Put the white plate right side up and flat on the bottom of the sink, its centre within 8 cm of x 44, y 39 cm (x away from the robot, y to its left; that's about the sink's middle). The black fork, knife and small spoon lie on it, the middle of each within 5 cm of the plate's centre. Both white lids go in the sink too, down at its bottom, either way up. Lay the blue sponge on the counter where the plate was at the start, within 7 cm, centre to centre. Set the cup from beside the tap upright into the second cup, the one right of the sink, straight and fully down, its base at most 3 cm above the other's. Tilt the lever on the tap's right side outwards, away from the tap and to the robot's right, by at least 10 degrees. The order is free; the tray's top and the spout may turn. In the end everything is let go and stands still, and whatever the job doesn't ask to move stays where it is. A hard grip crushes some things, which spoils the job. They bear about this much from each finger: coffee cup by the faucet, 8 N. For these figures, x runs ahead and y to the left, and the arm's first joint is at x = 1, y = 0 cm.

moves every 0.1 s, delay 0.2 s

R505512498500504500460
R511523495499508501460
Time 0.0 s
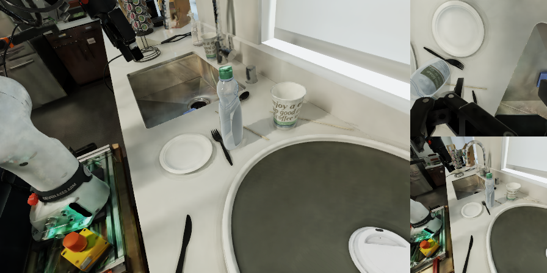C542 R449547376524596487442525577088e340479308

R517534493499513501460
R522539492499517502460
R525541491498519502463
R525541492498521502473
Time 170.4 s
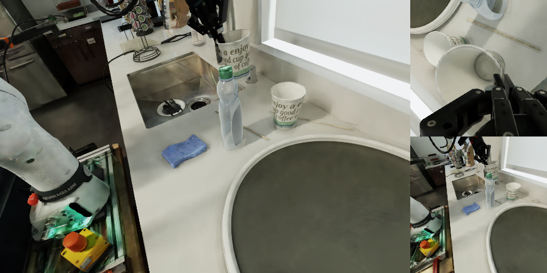C542 R505548389531591472421541545007e394462334

R545489477499502504500
R546491477499502504500
R536495485499502503500
R533498486499501502500
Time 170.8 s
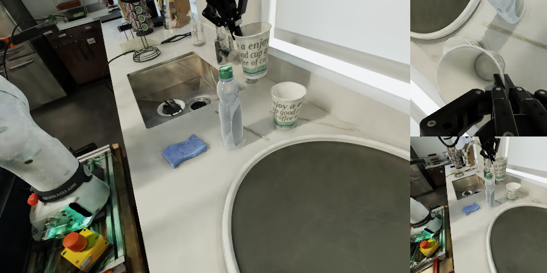C542 R516544382527592472421538548007e398462336

R530500488499501502500
R529500488
R524500491
R523501492499501502500
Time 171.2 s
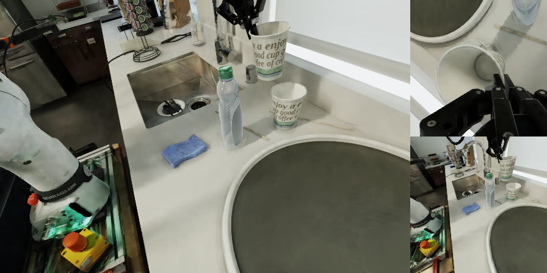C542 R524544376525593471421536550007e403463338

R520501494
R520501494
R518501494
R517501494
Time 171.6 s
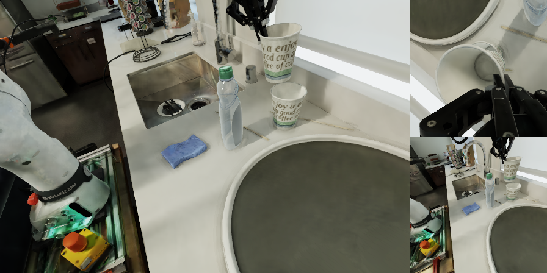C542 R528545373523593471422535551007e406464339

R516501495
R516501495499500501500
R516501496
R514501497
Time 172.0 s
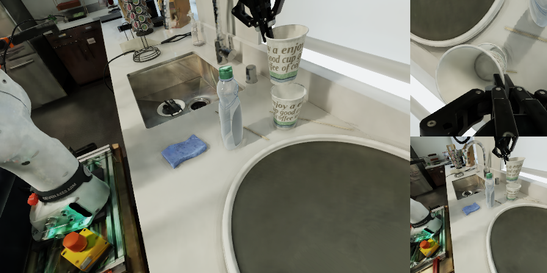C542 R531545371522593470422535551007e408465340

R512500499
R510500500
R509499501
R508499501
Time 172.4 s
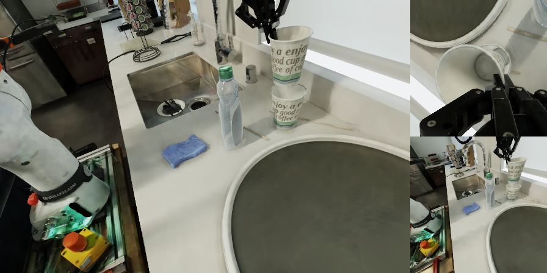C542 R532546370522593470422535552007e409465341

R508499501
R507499501
R505500501
R502500501
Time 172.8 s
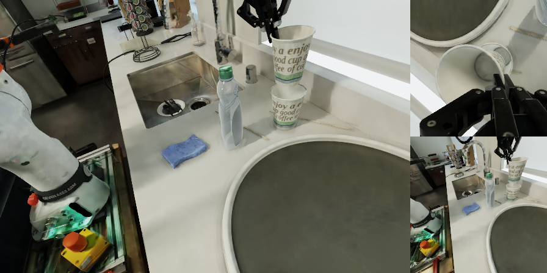C542 R534546370522593470422535551007e410466341

hold
hold
hold
hold
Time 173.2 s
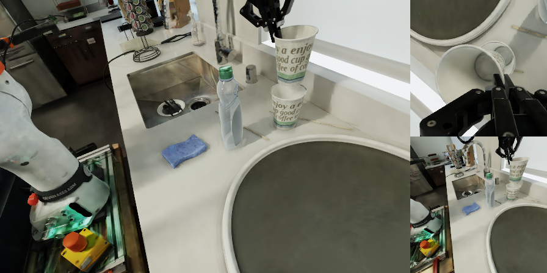C542 R535546370522593470421535551007e412466342

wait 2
R498507498
R498515497
R498526498
R498535498
R500541500
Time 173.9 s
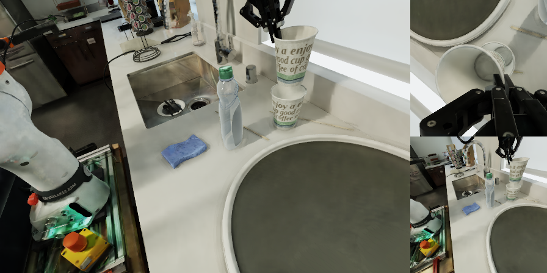C542 R534547370521593469421534551007e412466342

R501543501
R501537501
R500531501501501497500
R500525500501501497500
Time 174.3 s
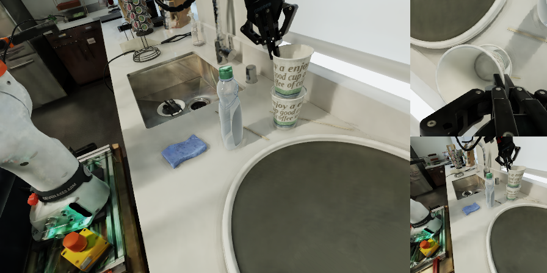C542 R534557370519593469420533550007e414467343

R500522500501501496500
R500522500501501496500
R500522500501501496500
R500523500500501496500
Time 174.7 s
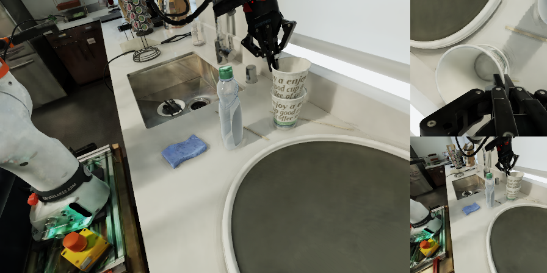C542 R534564370519593470420532550007e416468344

R501523500500501496500
R501517500500501496500
R501512499500501496500
R501507499500501496517
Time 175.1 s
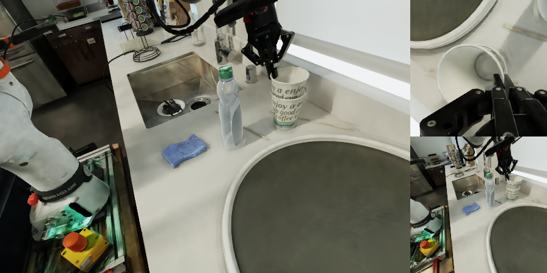C542 R534569370519594470420532550007e417469345

R501504499500501496517
R500504499500501496515
R500504499500501496505
R499504499500501497500
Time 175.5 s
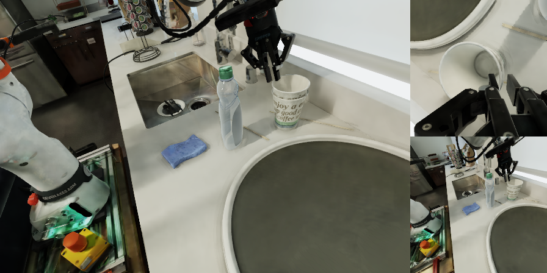C542 R534571370519594470420532551024e418469345

R498502499
R498500499
R498498499
R499497499
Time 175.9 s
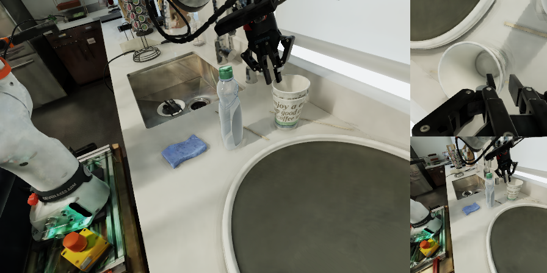C542 R535572370521593470421534551024e418469345

R499497500
R499498500
R498493500
R497488501
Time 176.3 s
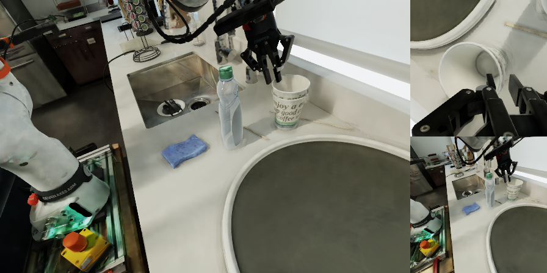C542 R534572370521593470422535552024e417469344

R496483502
R495480502
R494485502
R495491501
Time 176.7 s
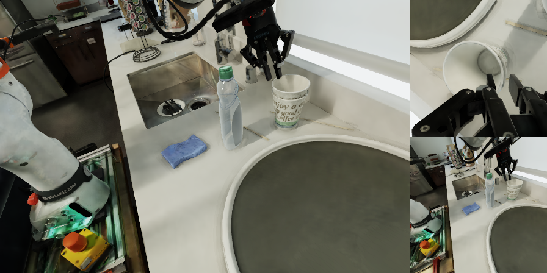C542 R535569370523593471422535552024e416468344

R496496501498500502500
R497499500498500503500
R497500500498500503500
R498500500498500503500
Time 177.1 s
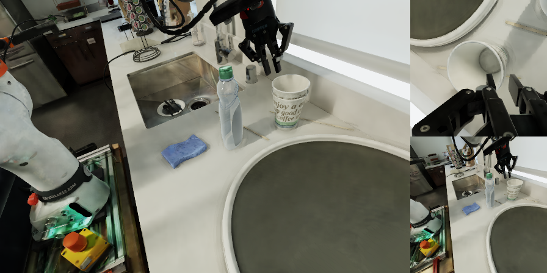C542 R534566370523593471422536552024e414467343

hold
R501499502
R503499502
R503499502
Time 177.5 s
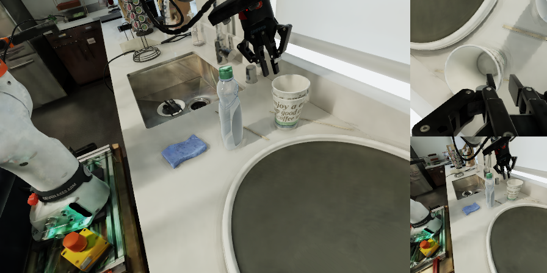C542 R532566370522593470422535552024e414467343

R504500502
R503502501
R502503501
R501503500
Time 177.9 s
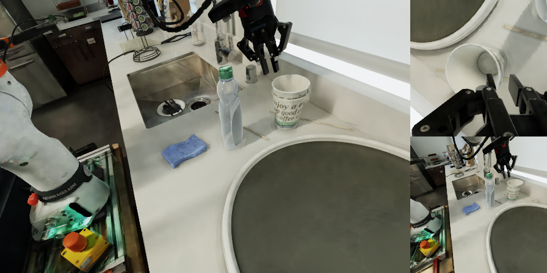C542 R533565370521593470422535552024e414467343

R501501500
hold
hold
hold
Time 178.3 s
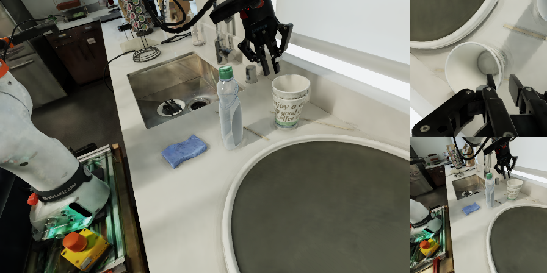C542 R533566371521593469421535551024e415468344

hold
hold
hold
hold
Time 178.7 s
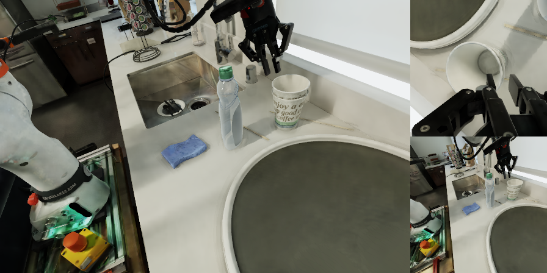C542 R534566370521593470421535551024e415468344

hold
R495502514505501498540
R491503528509502496540
R488505540513503494540
R485506546515505492540
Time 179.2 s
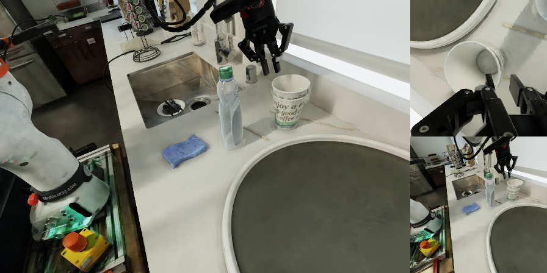C542 R533566372521593471422533552031e415468344

R482507546516506491540
R480507545516506491533
R479506544516506491523
R478506544516507492514
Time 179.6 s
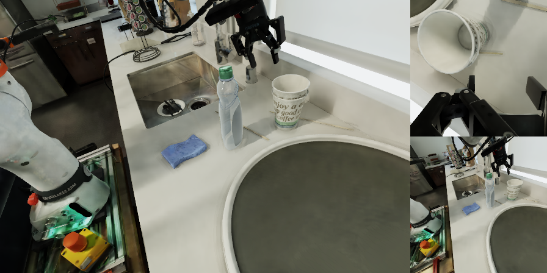C542 R531567386525595483425530558069e414467344

R478505544516507492500
R478505544516507491500
R478505543516507491500
R478506543516507491500
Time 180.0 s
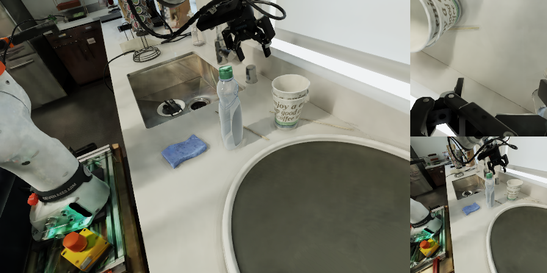C542 R527569401532595497430526567087e411467345

R478506543516506491500
R479505543516506491500
R479505542515506491500
R480506542515506491500
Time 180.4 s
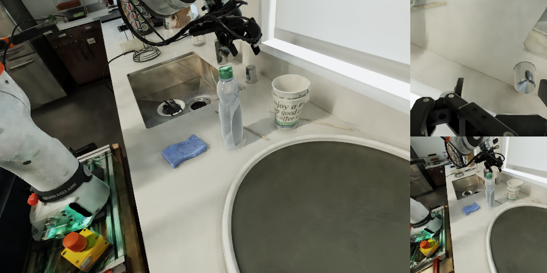C542 R524570414539592508435521573087e410466346

R481507543515506491500
R482509545516505491500
R483510546516505491500
R483512546516505491500
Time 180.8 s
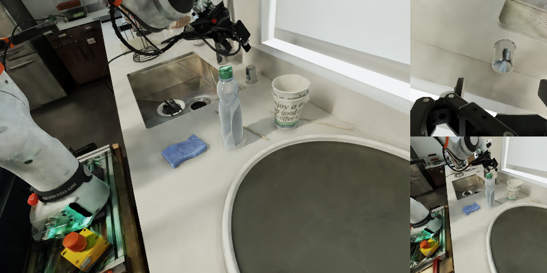C542 R519571428549585519441516580087e410467348

R484512547516505492500
R487510548516504492500
R492508538512503495500
R493508540513503495500
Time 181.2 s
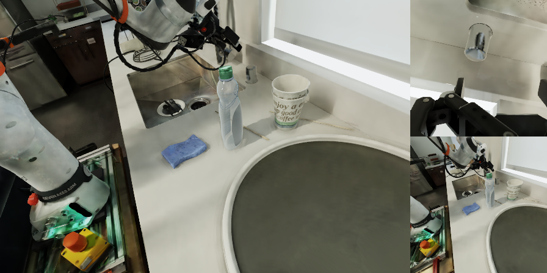C542 R515573440558576528447511584087e412469352

R494509542513503495500
R494508536511502495500
R493511541510501496500
R493512543509501497500
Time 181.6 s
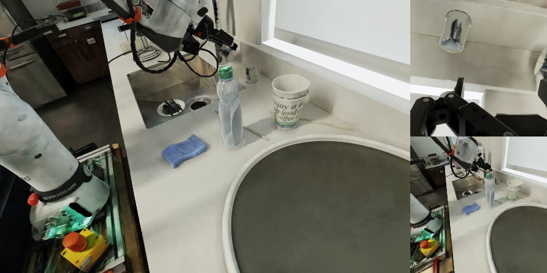C542 R513573450565569533450506587087e413471358

R499512543507501498500
R504511541505501499500
R504510530503500500500
R509509522
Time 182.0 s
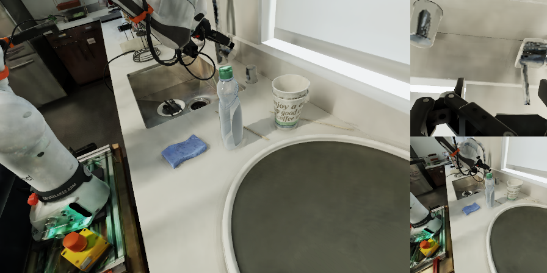C542 R513575459567565536451502587087e414474364

R512509516
R513508513
R509508509
R508508507
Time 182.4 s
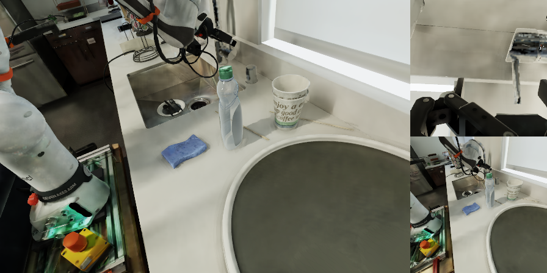C542 R517575466569563536453501588087e417478369

R506508507500498502500
R506507507500498503500
R505507508500497503500
R505508508501497503500
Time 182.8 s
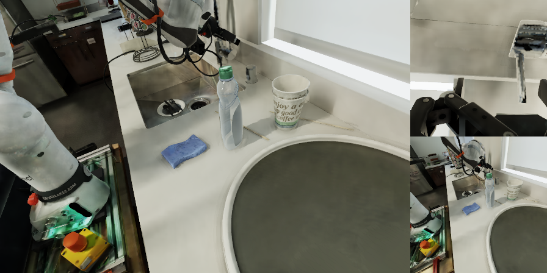C542 R520575467569563535453501588087e418479370

R504508508501497502500
R501509507501497503500
R498508507501497503500
R496508506501497503500
